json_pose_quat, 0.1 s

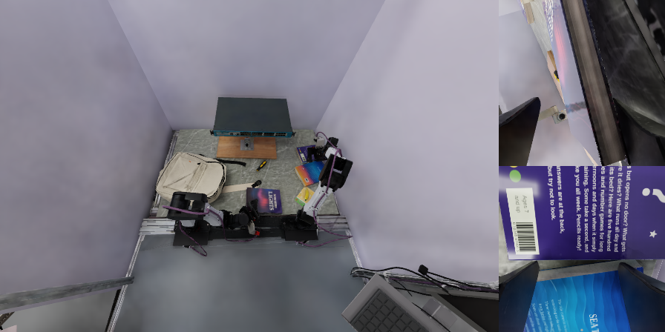R 431 -475 47, 56 10 -82, 17 -98 -1, 79. L 104 -40 56, 50 -74 -46, -20 42 -89, 70. Camera -180 12 975, 51 -3 -86, -2 -100 3
{"right": {"position": [0.431, -0.475, 0.047], "rotation": [0.029, -0.951, -0.083, -0.295], "gripper": 0.079}, "left": {"position": [0.104, -0.040, 0.056], "rotation": [0.170, -0.222, 0.824, -0.492], "gripper": 0.070}}

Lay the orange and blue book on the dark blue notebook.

{"right": {"position": [0.420, -0.471, 0.065], "rotation": [0.034, -0.951, -0.085, -0.296], "gripper": 0.060}, "left": {"position": [0.102, -0.025, 0.041], "rotation": [0.137, -0.246, 0.844, -0.456]}}
